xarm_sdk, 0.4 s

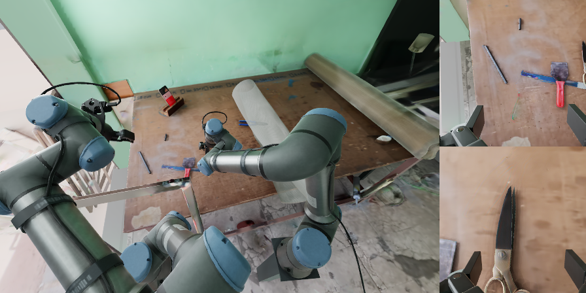R 582 30 85, 36 8 -93, 13 -99 -4, 88. L 377 369 411, 48 -1 -88, 2 -100 2, 88. Camera -110 4 923, 64 -2 -77, -7 -100 -3
right.set_servo_cartesian([581.5, 29.8, 84.5, -177.6, -21.6, 6.9])
right.set_gripper_position(850)
left.set_servo_cartesian([377.3, 369.2, 411.3, 178.8, -28.8, 1.8])
left.set_gripper_position(850)

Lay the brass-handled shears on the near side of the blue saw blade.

right.set_servo_cartesian([575.7, 55.0, 50.3, -177.6, -21.1, 7.4])
